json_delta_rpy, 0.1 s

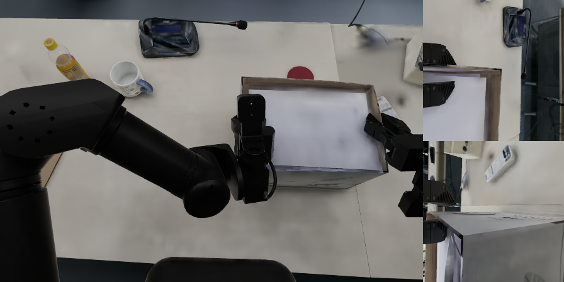R 437 -392 200, 77 3 -64, -3 100 0, 24. L 438 -74 200, 69 2 -73, 3 -100 0, 23. Camera 149 -10 848, 33 4 -94, 2 -100 -3

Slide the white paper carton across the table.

{"right": {"position": {"x": 1.2, "y": -2.1, "z": 0.1}, "rotation": {"roll": 0.0, "pitch": 0.3, "yaw": 0.1}, "grip": 0.18}, "left": {"position": {"x": 0.6, "y": -2.2, "z": 0.0}, "rotation": {"roll": -0.1, "pitch": -0.1, "yaw": 0.2}, "grip": 0.19}}
